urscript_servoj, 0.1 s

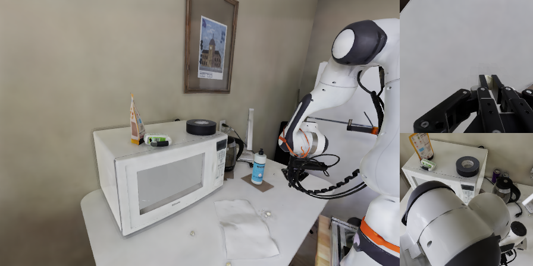R joints -42 15 -11 -148 14 165 -10, 253 -367 56, 2 -1 -100, 84 55 1, 13. Camera 193 550 544, 57 -77 -28, -79 -61 4
servoj([-0.7353, 0.2696, -0.1929, -2.5808, 0.2469, 2.8787, -0.1764])
rq_move(217)

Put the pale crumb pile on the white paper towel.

servoj([-0.7096, 0.2449, -0.2191, -2.5928, 0.2145, 2.8418, -0.1362])
rq_move(219)
